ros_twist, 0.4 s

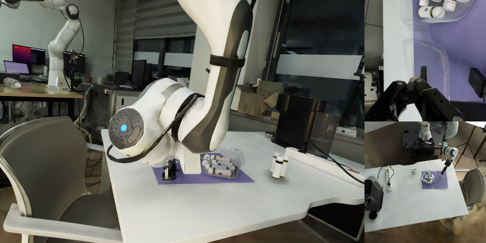R 593 206 49, 73 -50 -47, -51 5 -86, 60. Camera -5 384 302, 94 -29 -20, -26 -96 13

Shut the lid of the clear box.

twist: {linear: {x: 0.011, y: -0.004, z: -0.001}, angular: {x: 0.00, y: 0.00, z: 0.00}}
gripper: {position: 0.060}
